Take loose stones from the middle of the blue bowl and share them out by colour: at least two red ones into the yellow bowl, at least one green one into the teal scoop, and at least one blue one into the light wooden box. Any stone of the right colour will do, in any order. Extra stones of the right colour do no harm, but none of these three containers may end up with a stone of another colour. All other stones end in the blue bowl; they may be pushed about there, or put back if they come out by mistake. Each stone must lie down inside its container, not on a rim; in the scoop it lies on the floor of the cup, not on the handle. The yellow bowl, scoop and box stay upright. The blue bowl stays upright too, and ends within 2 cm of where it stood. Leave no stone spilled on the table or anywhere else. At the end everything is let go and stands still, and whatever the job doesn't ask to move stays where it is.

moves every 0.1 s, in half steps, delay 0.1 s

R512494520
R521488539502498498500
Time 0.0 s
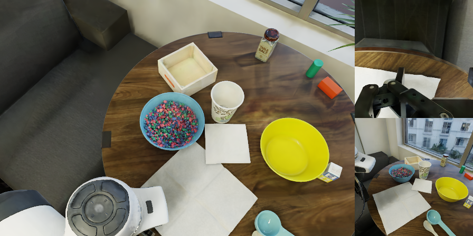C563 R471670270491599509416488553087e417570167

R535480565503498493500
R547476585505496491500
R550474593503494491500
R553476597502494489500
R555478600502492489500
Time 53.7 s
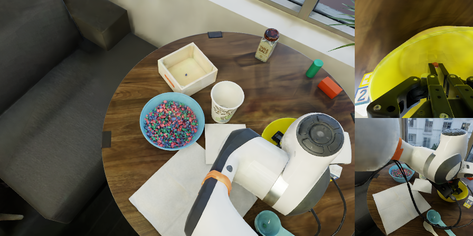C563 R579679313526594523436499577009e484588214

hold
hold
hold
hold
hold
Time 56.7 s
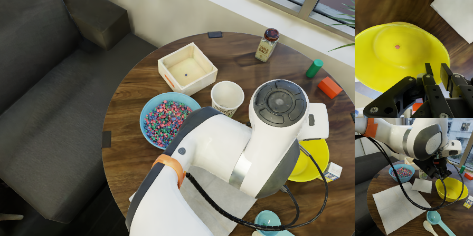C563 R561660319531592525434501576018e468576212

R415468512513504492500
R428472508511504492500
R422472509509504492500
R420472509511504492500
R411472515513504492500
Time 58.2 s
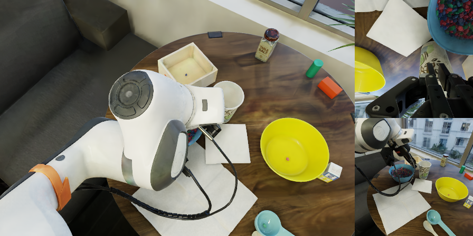C563 R520655329541585534436501577012e441567209

R439528510511502492500
R438538515511502494500
R447532513510500496500
R461532511510500498500
R475532510510500498500
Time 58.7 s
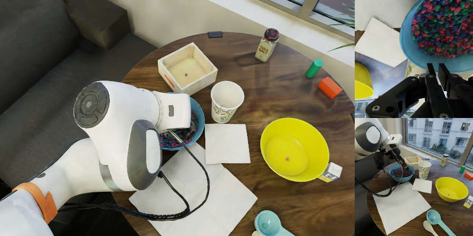C563 R509661331545582535436502577012e438567209

R484534511508500501500
R484534513509500503500
R486530514509498503500
R490520516509498503500
R492518515509498505500
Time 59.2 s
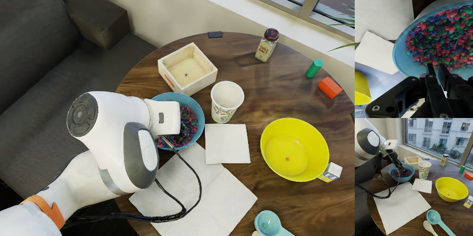C563 R506667331547581535437503577012e440567210

R492516513509498505500
R494516513507498505500
R494518513507498505500
R494518513507498505500
R494512513507498503500
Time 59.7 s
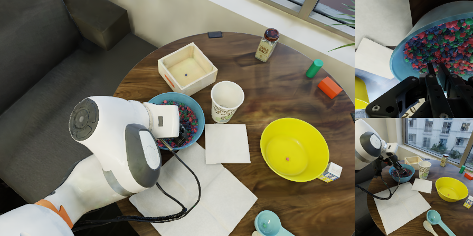C563 R506670331547581535437503578012e443568210

R494506513507498503500
R496500515507498505500
R496498515507498505500
R496496515507498505500
R498498512507500503500
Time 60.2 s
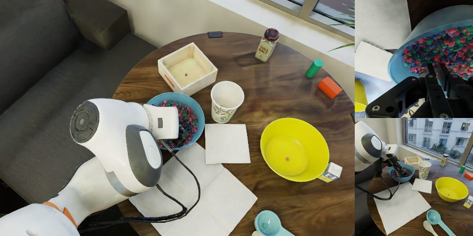C563 R505672331547581536437502577012e444568211

R499498508
R499498506
R501498504
R503498504
hold
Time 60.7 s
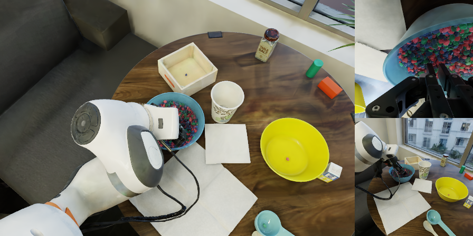C563 R505671333546580538437499577012e444568211

hold
hold
hold
hold
R500504498
R500508498498500502500
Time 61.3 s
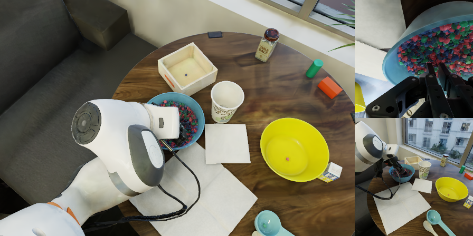C563 R505671333546580538437499577012e445568211

R497514496
R497516496
R497516496496500503500
R497516496
R495516497
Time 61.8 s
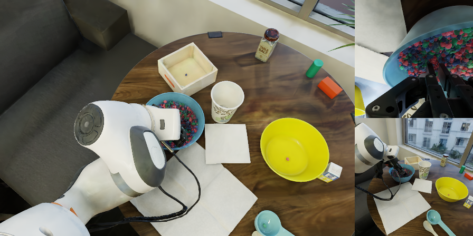C563 R505674333545581538437499577012e446568212

R497514496
R497512496496500501500
R498512498
R496510499
R496508499
